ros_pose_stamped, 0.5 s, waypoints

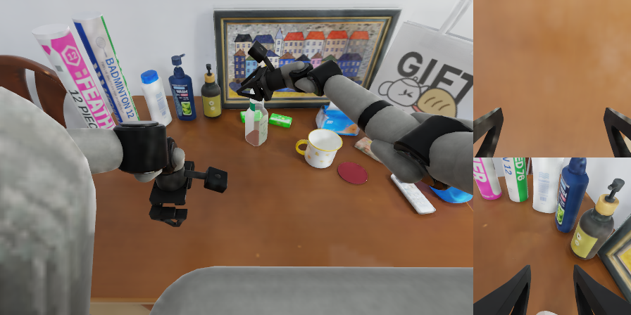R 697 44 205, 32 84 -44, 94 -32 10, 38. L 348 189 115, -1 1 -100, -100 -1 1, 89. Base. Camera 62 59 566, 69 0 -72, 0 -100 0
right_pose: {position: {x: 0.6968, y: 0.0435, z: 0.2048}, orientation: {x: -0.673, y: -0.516, z: -0.452, w: 0.275}}
right_gripper: {position: 0.0379}
left_pose: {position: {x: 0.3479, y: 0.1886, z: 0.1147}, orientation: {x: -0.710, y: 0.704, z: 0.007, w: 0.001}}
left_gripper: {position: 0.0893}
base: {forward: 0.0000, left: 0.0000, turn_left: 0.000}

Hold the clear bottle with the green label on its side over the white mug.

right_pose: {position: {x: 0.7029, y: 0.0465, z: 0.2064}, orientation: {x: -0.675, y: -0.507, z: -0.442, w: 0.303}}
right_gripper: {position: 0.0000}
left_pose: {position: {x: 0.3478, y: 0.1891, z: 0.1147}, orientation: {x: -0.711, y: 0.704, z: 0.007, w: 0.002}}
